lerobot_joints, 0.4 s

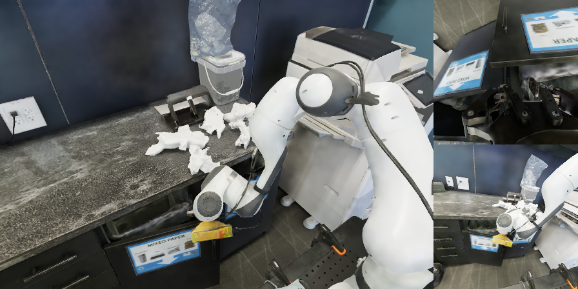R joints -13 50 36 -121 -114 133 134, 546 190 -125, 51 -22 -83, 38 93 -2, 41. Camera -33 499 737, 66 -42 -62, -53 -85 1
{"j1.pos": -13.3, "j2.pos": 50.1, "j3.pos": 35.8, "j4.pos": -121.0, "j5.pos": -114.0, "j6.pos": 133.4, "j7.pos": 133.9, "grip.pos": 47}

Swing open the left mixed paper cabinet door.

{"j1.pos": -10.2, "j2.pos": 61.5, "j3.pos": 34.3, "j4.pos": -105.9, "j5.pos": -113.2, "j6.pos": 135.3, "j7.pos": 126.6, "grip.pos": 48}
